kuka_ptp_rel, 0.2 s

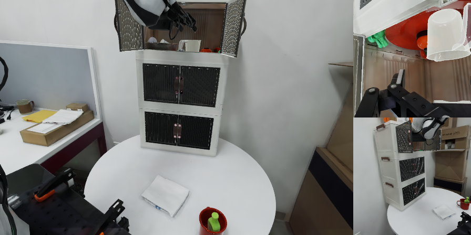R joints 7 20 -6 -95 -62 164 76, 826 29 673, 83 -26 -50, 33 94 5, 87. Camera 9 -373 618, 80 44 -40, 50 -87 4

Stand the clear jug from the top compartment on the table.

PTP_REL {A1 -0.49, A2 2.06, A3 0.04, A4 2.16, A5 0.79, A6 0.32, A7 -0.83}
GRIP(71.4)
